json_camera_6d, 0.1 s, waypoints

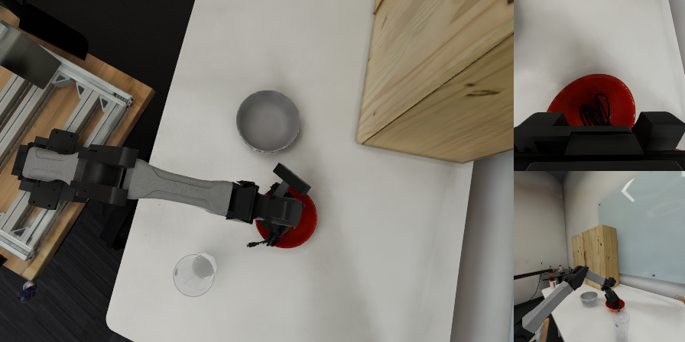R 60 140 864, 49 16 85, 66 57 -49, 41. Camera 916, 0 -14 -99
{"arm": {"position": [0.060, 0.140, 0.864], "rotation": [0.567, -0.805, -0.176, 0.658, 0.571, -0.490], "gripper": 0.041}}

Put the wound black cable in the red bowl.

{"arm": {"position": [0.064, 0.139, 0.868], "rotation": [0.555, -0.811, -0.183, 0.664, 0.565, -0.489], "gripper": 0.034}}
